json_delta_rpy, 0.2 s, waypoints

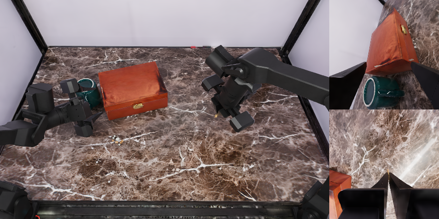R 291 -170 121, 12 9 -99, -85 -50 -15, 0. L 337 238 111, 70 -59 -40, -62 -21 -76, 82. Camera -121 0 721, 58 1 -82, 2 -100 0

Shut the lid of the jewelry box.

{"right": {"position": {"x": 39.0, "y": 52.7, "z": -3.9}, "rotation": {"roll": 6.0, "pitch": -8.3, "yaw": 3.2}}, "left": {"position": {"x": 0.0, "y": -0.1, "z": -0.2}, "rotation": {"roll": -0.1, "pitch": 0.1, "yaw": 0.1}}}
